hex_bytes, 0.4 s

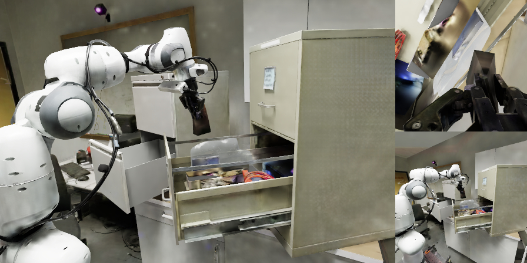R -17 164 957, 17 95 26, -68 -8 73, 18. Camera 662, -1 24 97, 100 6 0

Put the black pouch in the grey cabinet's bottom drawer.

877A7289D79A8106B8FFF
